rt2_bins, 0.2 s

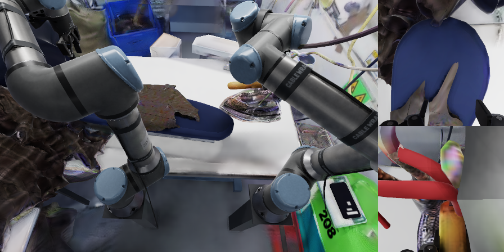R 359 -230 358, 6 -47 -88, -99 -13 1, 32. L 498 524 340, -14 0 -99, 99 0 -14, 59. Camera -187 40 953, 51 1 -86, 3 -100 1

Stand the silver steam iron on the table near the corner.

0 128 86 121 128 129 160 255 128 128 128 128 128 128 81
